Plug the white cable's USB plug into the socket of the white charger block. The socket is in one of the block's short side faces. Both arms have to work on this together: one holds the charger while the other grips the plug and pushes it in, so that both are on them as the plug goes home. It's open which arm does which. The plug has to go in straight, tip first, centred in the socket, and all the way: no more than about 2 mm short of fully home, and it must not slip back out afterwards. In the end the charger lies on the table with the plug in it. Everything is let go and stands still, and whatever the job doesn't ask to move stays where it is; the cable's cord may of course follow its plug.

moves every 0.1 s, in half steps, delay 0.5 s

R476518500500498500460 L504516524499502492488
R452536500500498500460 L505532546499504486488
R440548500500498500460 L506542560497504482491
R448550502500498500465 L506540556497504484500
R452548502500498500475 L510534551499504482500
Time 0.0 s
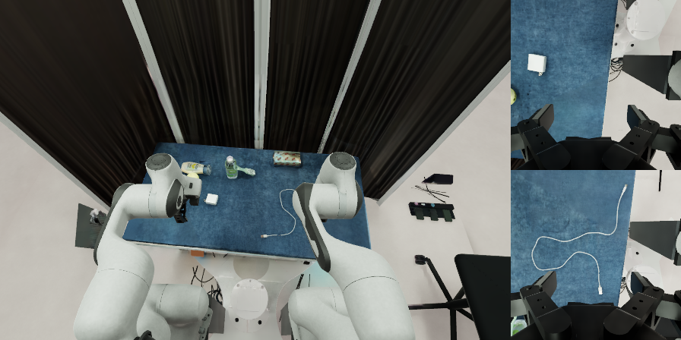C558 R558736352499600503497503400085e557654231 L434740353501600500498500400085e431653237

R450548500500498500484 L506538550499504482500
R450550500500496500494 L506546552499504482500
R454552501 L508546552499504484500
R456554501498498500500 L508544548499504484500
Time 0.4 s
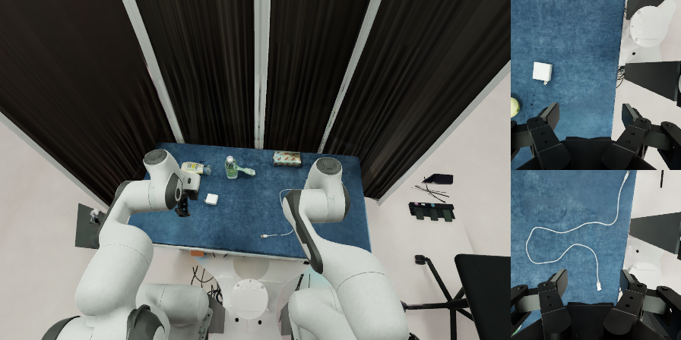C558 R548744351499600503499503400051e557653233 L435747363512599498496499400073e429649249

R454556501 L507544546499504482500
R456556503500498500500 L506546548499504482500
R458556501500496500500 L505548546499504484500
R460558501 L507550546499504484500
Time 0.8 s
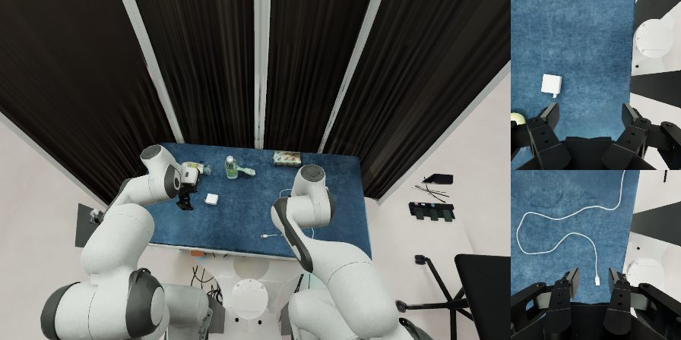C558 R538754351499600503502503400035e557651238 L436756372524597497493498400073e428646265

R460558501500498500500 L507550544499504482500
R462558501 L505550542499504482500
R464562501500496500500 L505552540499504482500
R464562503 L505552538499504482500
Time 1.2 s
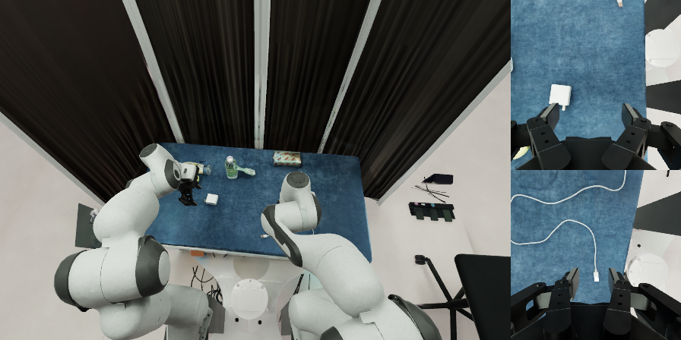C558 R529766351499600502504502400035e556648248 L437766381535594494490498401073e428647281

R466562503 L503552534499504482500
R470564502500498500500 L505554534499504482500
R474562502500496498500 L506554532499504482500
R476560502 L504554528499504484500
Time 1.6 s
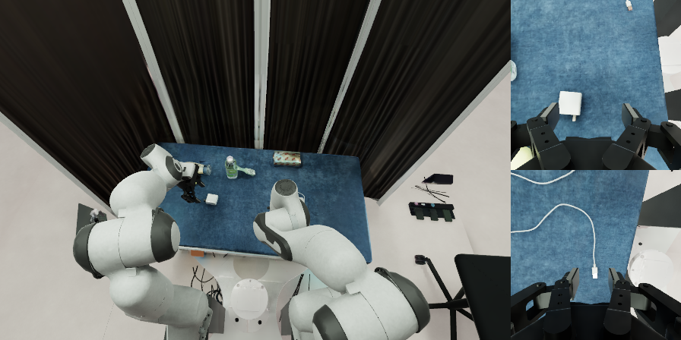C558 R522777351499600502506502400035e553646260 L439776389546589493487498401073e430651298

R484538503 L501534518499502490500
R492530505500498500500 L503524512499502492500
R496528502 L503522508499502492500
R494534500 L501532508499502492500
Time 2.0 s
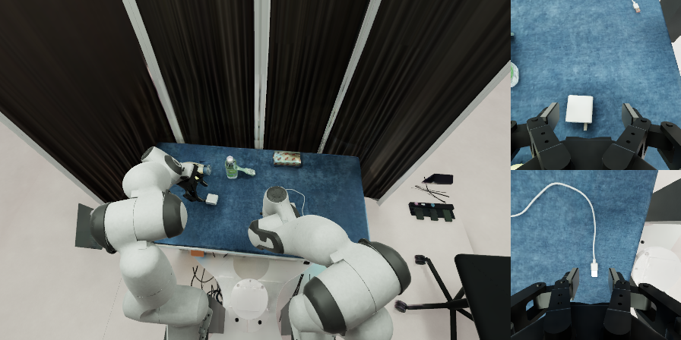C558 R516790350500600501508501400035e550646273 L439787395556582490484499401073e430657312

R494530500 L501530508500500494500
R496520502 L504516506500500494500
R496516502 L502510504
R498516502500498500500 L498514504500502494500
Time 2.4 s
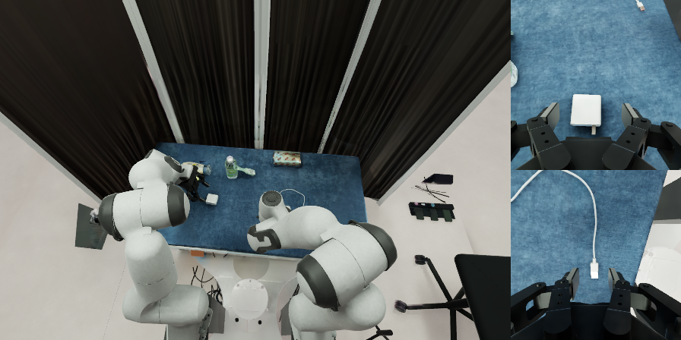C558 R514798351500600501509501400035e547648284 L440794397561578488482499402073e428663320

R498516502 L500514506
R498516502 L500514506500500494500
R496514502 L500512506
R498508502 L502506502
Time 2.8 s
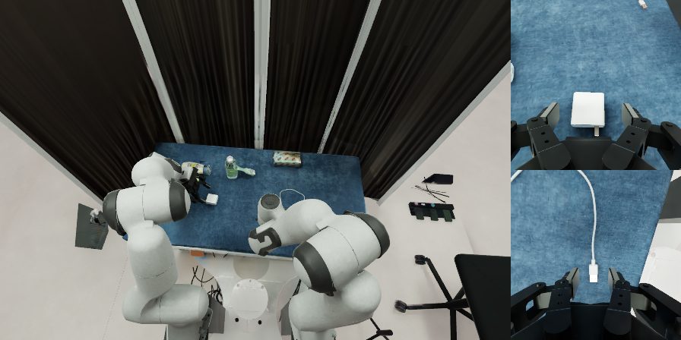C558 R513802350500600501509501400035e547649290 L440798398563576488482499402073e427666325

R498504500
hold
hold
hold
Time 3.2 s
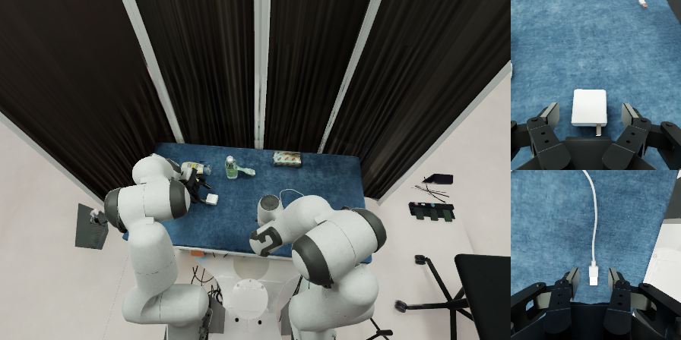C558 R512805351500600501510501400035e546650293 L440801399566574487482499402073e427668327

R500512500 L504516500
R498522500 L510528499
R498524500 L510532499
R498516502 L508524501
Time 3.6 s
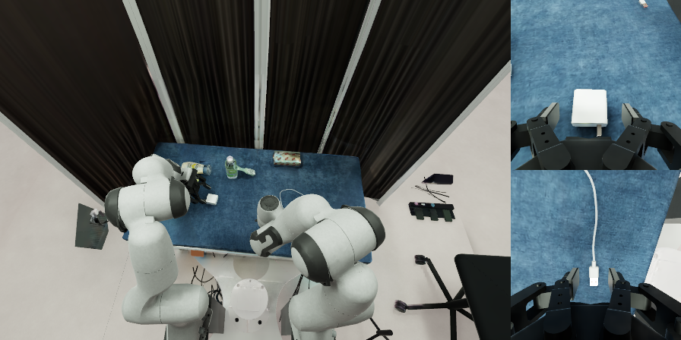C558 R512805351500600501510501401035e546651295 L440801399566574487482499402073e426669328

R500510502 L504514504
R498510502 L506516502
R498514502 L506518500
R498512502 L506516500
R500510500 L504514502
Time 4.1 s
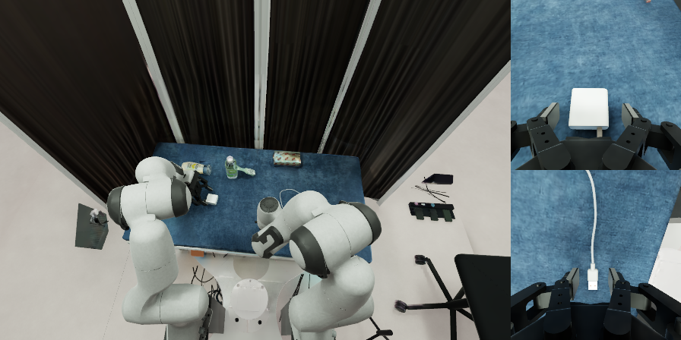C558 R512809351500600501510501400035e545652299 L441806398566574487482499402073e427671330

R500506500 L504512502
R500504502 L502508502
R498502502500502500465 L502504502500500500460
R498502500500502500465 L500502502500500500460
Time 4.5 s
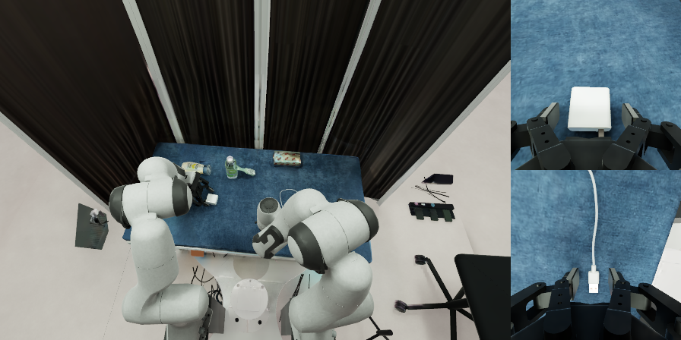C558 R512811351500600501510501401035e545653301 L443809398566574487482499402073e427673331

R500502500500500500469 L500502500500500500460
R500502500500500500479 L500504500500500500460
R500502500500500500487 L500504500500500500460
R500502500500500500487 L500504500500500500460
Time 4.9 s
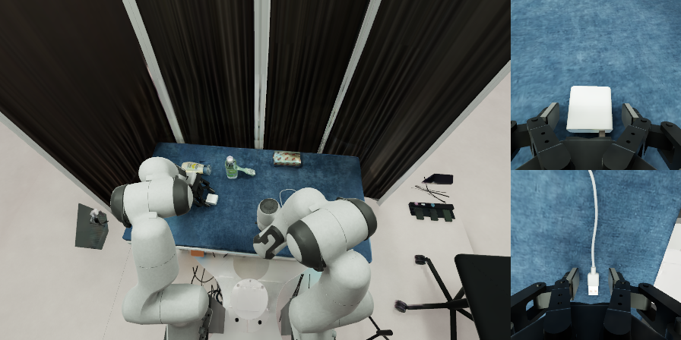C558 R512812351500600501509501400031e545654302 L443810398566574487482499402070e427673332

R500502500500500500487 L500504500500500500460
L500504500500500500460
hold
hold
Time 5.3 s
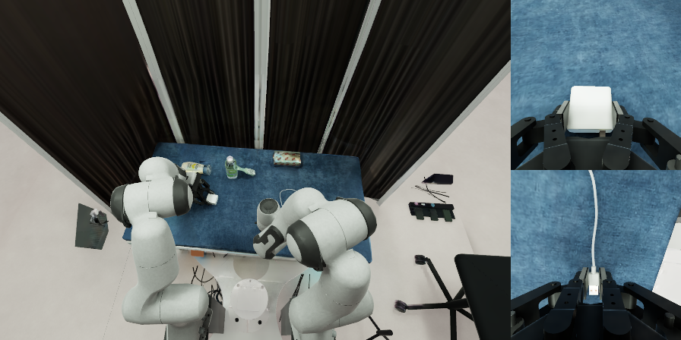C558 R512812351500600501509501400012e544654302 L443810398566574487482499402047e427673332

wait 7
R497490510 L521488486500496500490
R492476523500502500490 L542472473500492500490
R490472525 L548464466500492500490
R486478527498502500490 L548468466502492502490
R484490527498504500490 L549484464500492500490
R484494533 L553492462500492500490
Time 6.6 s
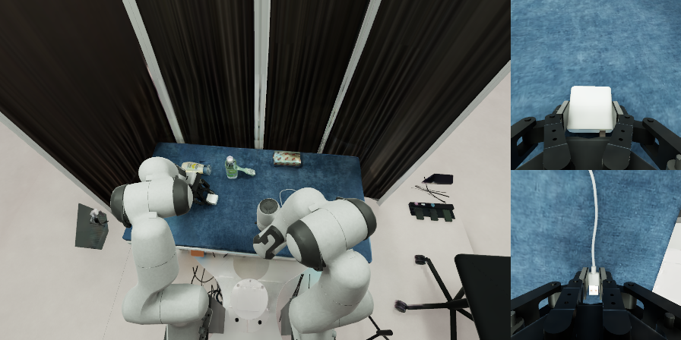C558 R512812351500600501509501400012e545654302 L444810398566574488482499402047e428672330

R483496535 L557492464500492500490
R482498533500502500490 L554492466502490502490
R482500533 L553496464500492502490
R482502531500504498490 L555498464502492500490
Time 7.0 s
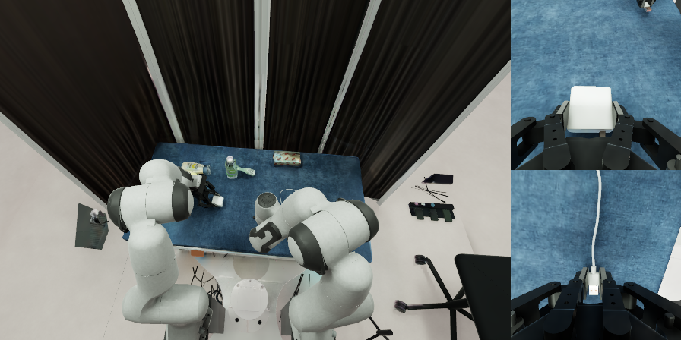C558 R509808357499600501507501400012e545654301 L454805391567574492488499401047e430666324

R480502532 L554500468500492498490
R480500530 L546504469502492500490
R487500519 L531500482
R491500511500502500490 L523500488
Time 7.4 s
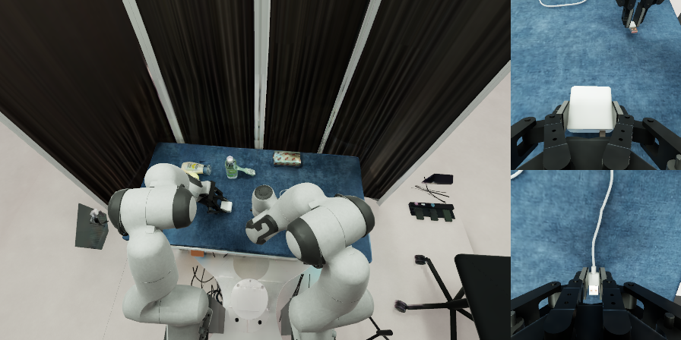C558 R506808364499600501506501400012e544656305 L466805384567574495494499400047e434662320

R487500509 L519504489500496500490
R485502511 L523510486
R487502511 L521510488500496500490
R492500507 L516504495
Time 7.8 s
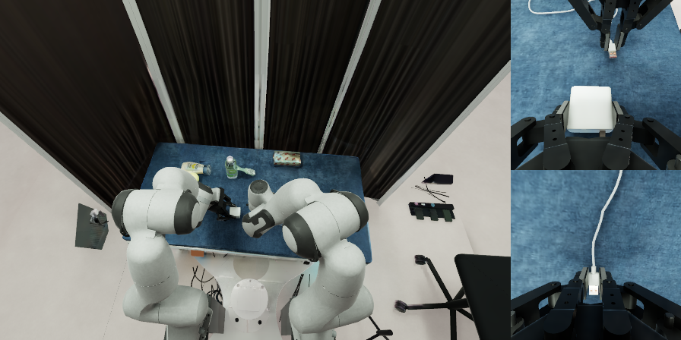C558 R503809370500600501504501400012e542658309 L475807378567574499499500400047e437661318

R492498507 L510502495
R492498505500502498490 L512502495
R492500505 L514504493502498500490
R490500505 L514504495
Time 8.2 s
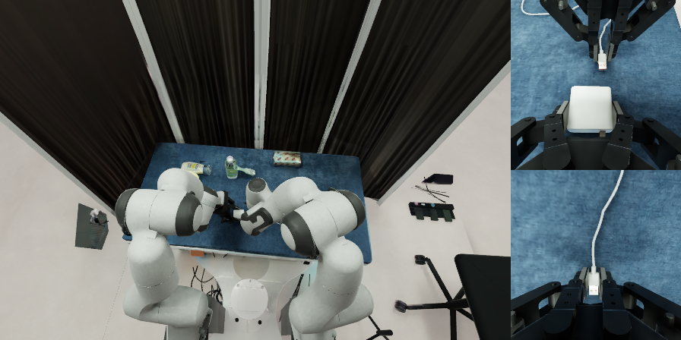C558 R500810372500600501503501400012e542659310 L479809376567574500501499400047e439661318

R494498504 L510502495
R498496502 L504500496
hold
hold
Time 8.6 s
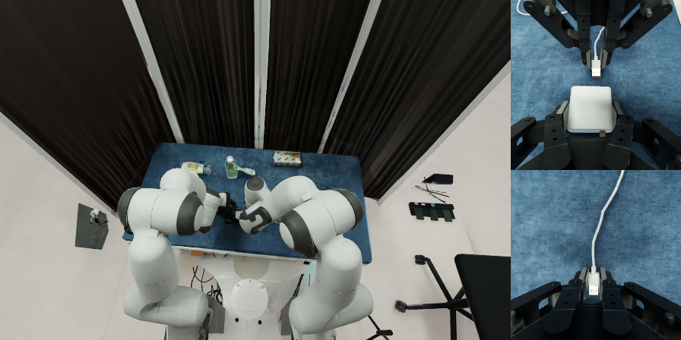C558 R499810373500600501502501400012e541660311 L482810375567574501502499400047e440661318

hold
hold
hold
hold
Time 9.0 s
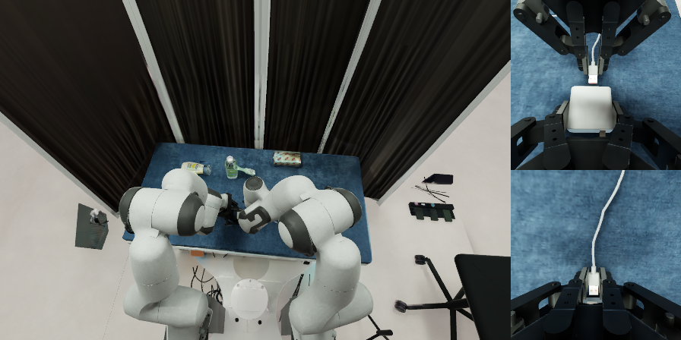C558 R498810374500600501502501400012e540660312 L483810374568574502503500400047e440662318

hold
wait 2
R496500500
R490500503500502502490
R488500503
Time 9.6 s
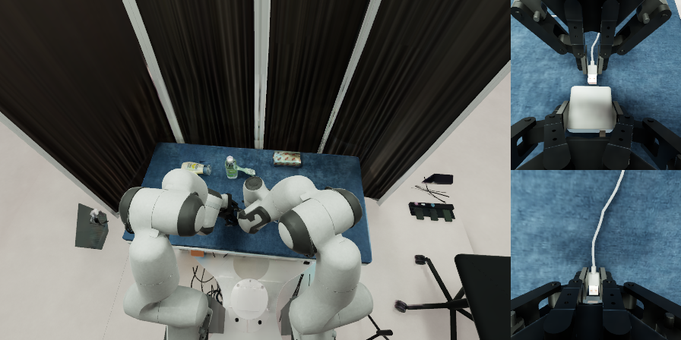C558 R498810373500600501502501400012e540660311 L483810374567574502502500400047e440662318

R490500503
R492504501
R490504501
R486502501
R484502501
R482500501 L502500502
R482500501 L506500502
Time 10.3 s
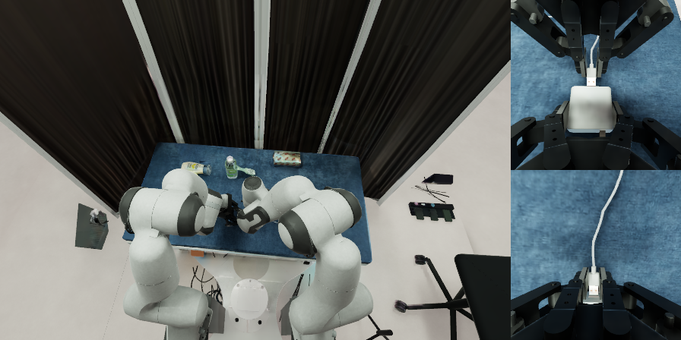C558 R497809374500600501502501400012e540660311 L483810374567574502502500400047e440661318

R488500503 L506500502
R482500501 L508500501
R478500502 L510500501
R478500502 L510500501
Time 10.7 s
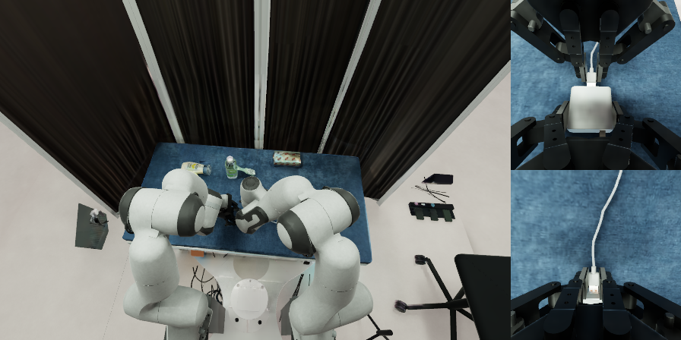C558 R494810373500600501502501400012e539661312 L483810374567574502502500400047e440661318

R486500503 L508500501
R486500503 L508500501
R486500503 L508500501
R486500503 L508500501
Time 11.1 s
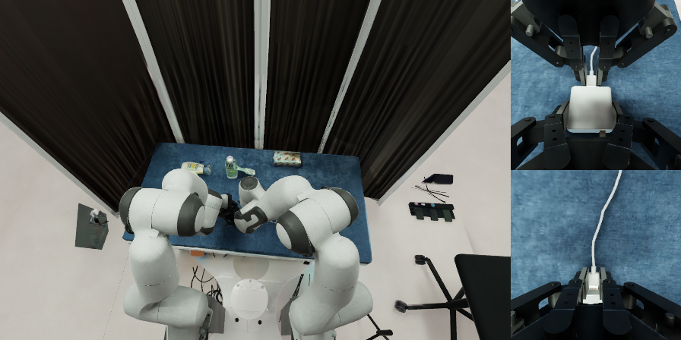C558 R493810373500600501501501400012e539661312 L483810374567574502502500400047e440661318

R486500503 L508500501
R486500503 L508500501
R486500503 L508500501
R486500503 L510500501
R486500503 L510500501
R486500503 L508500501
R486500503 L508500501
R486500503 L510500501
R488500501 L508500501
R490500501 L506500502
R494500500 L504500502
R496500500
R496500500500500502523 L502500500498498500526
R498500500500500502523 L502500500498498500526
R498500500500500502522 L500500500500500500526
R502500500500500500512 L500498502500500498519
R506486500500500500540 L494482504500500498522
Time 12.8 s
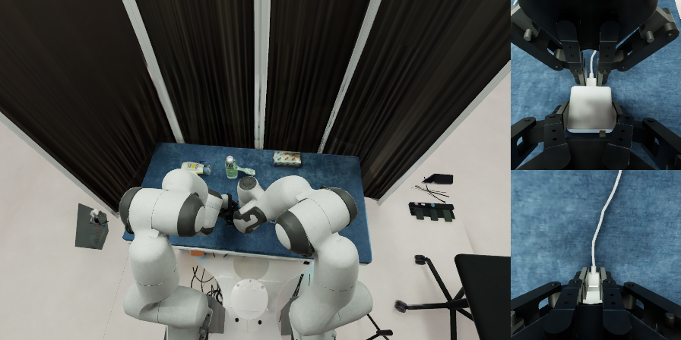C558 R493810373500600501501501400012e538661312 L483810374567574502502500400047e440661318

R510472501500500500540 L488468503500500498513
R518442501500498500540 L478440502500500498512
R522424498500498500536 L470422498
R528406498500500500527 L460404499
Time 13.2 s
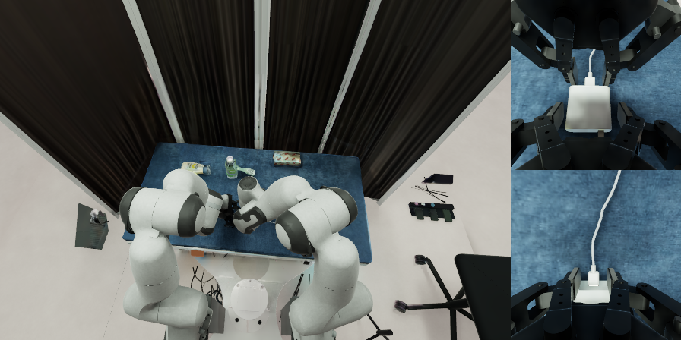C558 R493810373500600501501501400036e539660311 L482810373567575502503500400072e440661317

R530398498500500500518 L456398497
R520440499498500502509 L474436496
R506484498 L494480496
R496516498 L506510498
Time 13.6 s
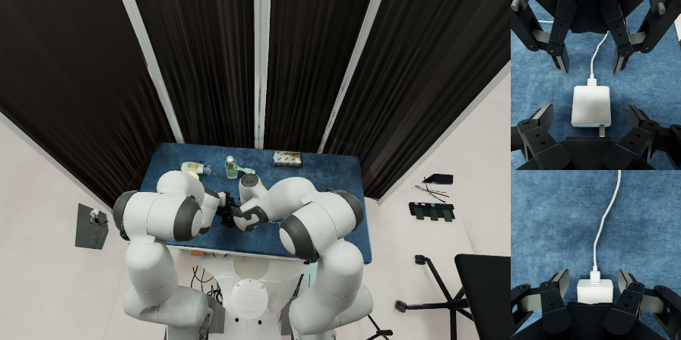C558 R496799374500600501502501400067e542656304 L478801374567574502503500400085e438656310

R496510502 L504502504
R498496504 L500492506
L500494502
hold
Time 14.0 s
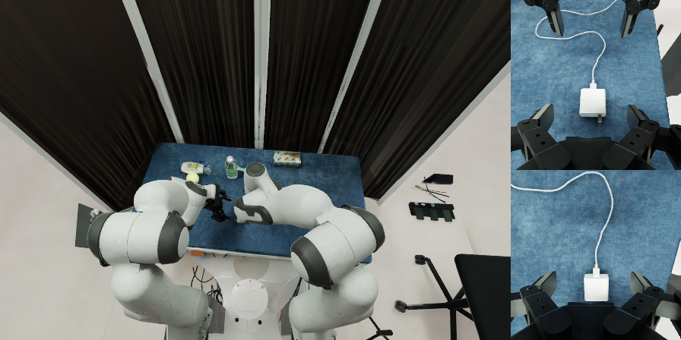C558 R500786373500600501501501400085e546650293 L472788373567574501502500400085e434650298

hold
hold
hold
hold
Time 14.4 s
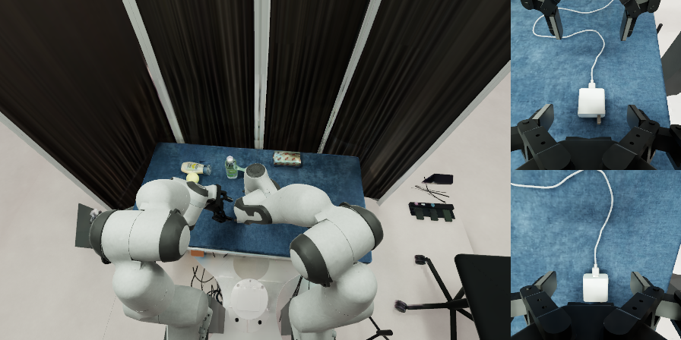C558 R500786374500600501502501400085e545651294 L473789374567574501502500400085e435651299

hold
hold
hold
hold
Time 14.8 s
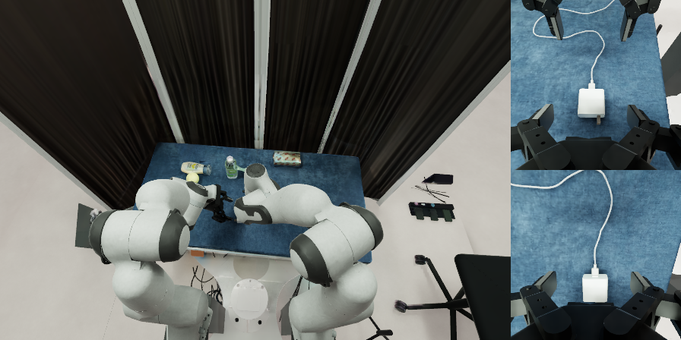C558 R500787374500600501502501400085e545651294 L473788374567574501503500400085e435651299

hold
hold
hold
hold
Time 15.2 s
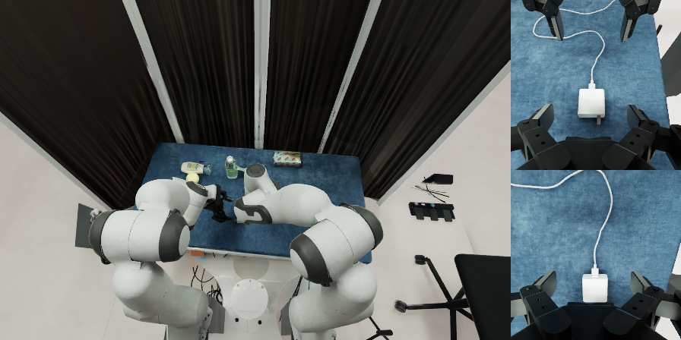C558 R500787374499600501502501400085e545651294 L473788374567574501503500400085e435651299

hold
hold
hold
hold
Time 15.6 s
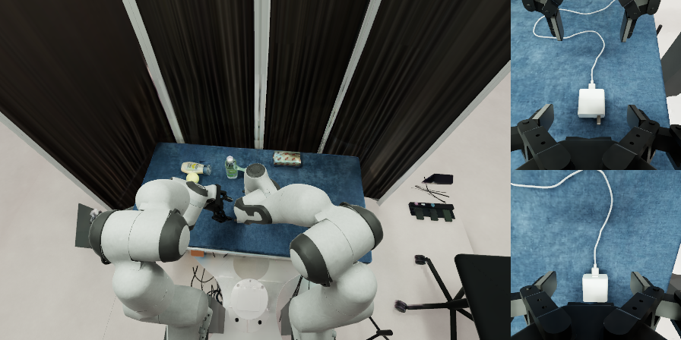C558 R499787374499600501502501400085e545651294 L473788374567574501503500400085e435651299

done
